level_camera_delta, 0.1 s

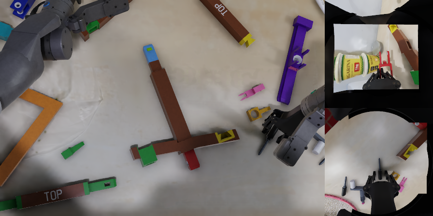R 423 825 150, -14 97 -19, -83 0 56, 35. L -52 769 493, 15 45 88, 23 85 -48, 5. Camera 848, 18 96 23, 98 -18 0

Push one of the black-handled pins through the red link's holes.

R500507499500500500496 L500500500500500500495
